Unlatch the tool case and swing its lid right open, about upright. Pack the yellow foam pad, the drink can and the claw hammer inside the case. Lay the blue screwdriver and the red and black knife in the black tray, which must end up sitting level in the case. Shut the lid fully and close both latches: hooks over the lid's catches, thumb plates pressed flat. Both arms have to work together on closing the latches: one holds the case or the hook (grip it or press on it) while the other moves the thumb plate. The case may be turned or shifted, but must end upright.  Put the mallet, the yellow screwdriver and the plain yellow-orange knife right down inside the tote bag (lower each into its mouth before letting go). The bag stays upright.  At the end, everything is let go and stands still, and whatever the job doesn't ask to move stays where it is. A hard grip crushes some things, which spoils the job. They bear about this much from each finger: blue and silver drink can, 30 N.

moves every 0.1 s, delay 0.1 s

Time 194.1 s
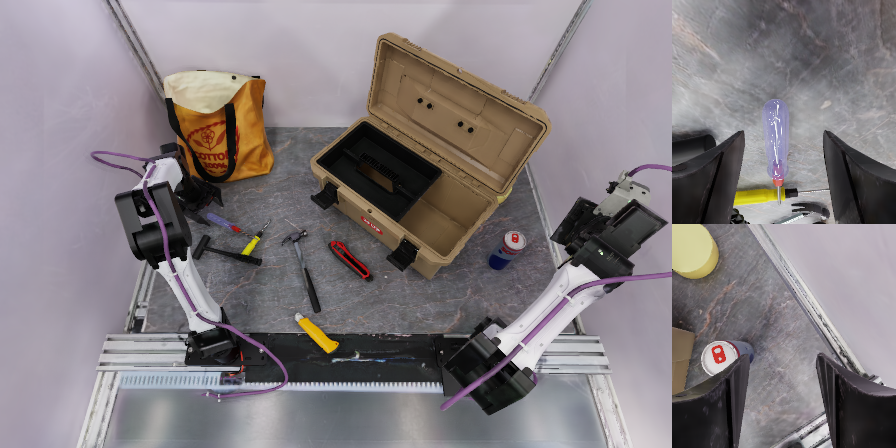C561 R625678342543559569584501446056 L404735392498599515548488587061

L503512491
L503509492
L503508491
L504508490497501499500
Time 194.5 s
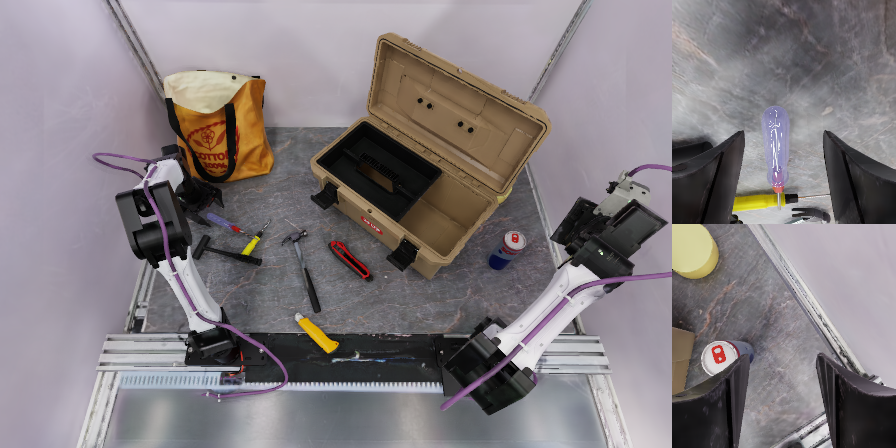C561 R625678342543559569584501446056 L404736392498599516548487587061

L504508490497501499500
L503507491497501499500
L502503495
hold
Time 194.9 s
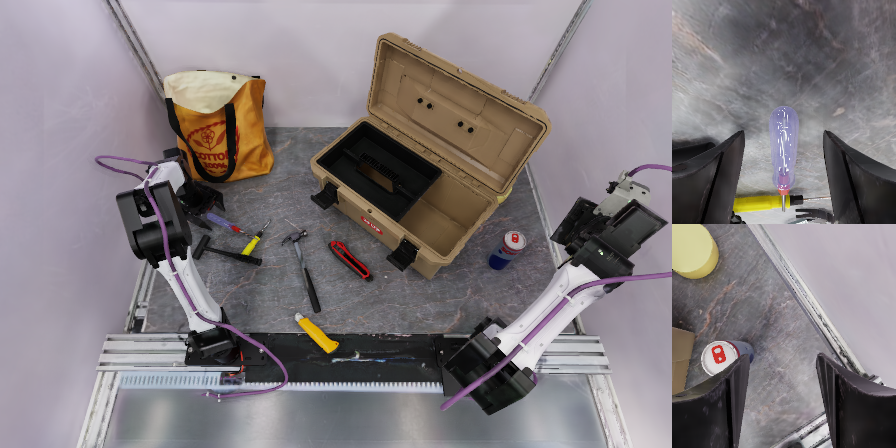C561 R625678342543559569584501446056 L405738390498599513548489587061

hold
hold
L501500499500500500492
L501500499500500500492
